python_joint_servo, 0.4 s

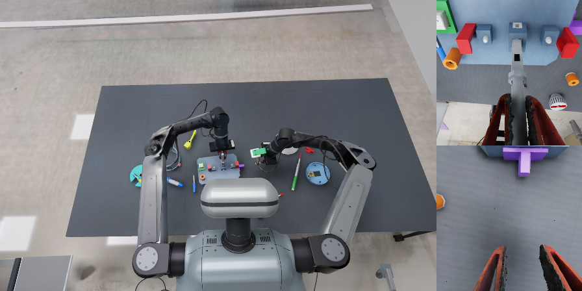R joints 30 139 -66 -7 -72 -24, 412 -158 121, -2 26 -97, 99 10 1, 23. L joints -37 173 -102 -16 93 -78, 407 32 174, -37 -4 -93, 10 -99 0, 12. Camera 23 44 1189, 40 1 -92, -3 -100 -2
right.servo_j([0.524, 2.432, -1.159, -0.121, -1.260, -0.413])
right.gripper.move(0.023)
left.servo_j([-0.645, 3.012, -1.774, -0.275, 1.620, -1.353])
left.gripper.move(0.012)

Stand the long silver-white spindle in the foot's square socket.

right.gripper.move(0.024)
left.servo_j([-0.609, 3.019, -1.789, -0.241, 1.608, -1.348])
left.gripper.move(0.000)
